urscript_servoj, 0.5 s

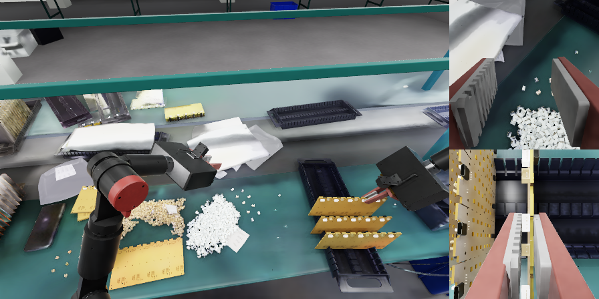R joints 142 -48 -99 -69 73 119 -81, 449 -414 145, 1 51 -86, 100 -1 1, 6. L joints -103 -114 136 -122 9 95 3, 507 39 238, 57 -56 -60, -70 -72 0, 32. Torso joints 540. Base. Head 0 45. Camera 108 2 685, 71 0 -70, 0 -100 0
servoj([2.4721, -0.8377, -1.7224, -1.2024, 1.2711, 2.0841, -1.4139]) # right
rq_move(232) # right
servoj([-1.7949, -1.9930, 2.3712, -2.1270, 0.1537, 1.6537, 0.0450]) # left
rq_move(139) # left
set_torso([0.540])
set_base([0.000, 0.000, 0.0000])
set_head([0.0001, 0.7863])

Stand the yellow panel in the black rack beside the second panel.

servoj([2.4676, -0.8377, -1.7227, -1.2035, 1.2710, 2.0796, -1.4120]) # right
rq_move(255) # right
set_base([0.000, 0.000, 0.0006])
set_head([-0.0002, 0.7837])
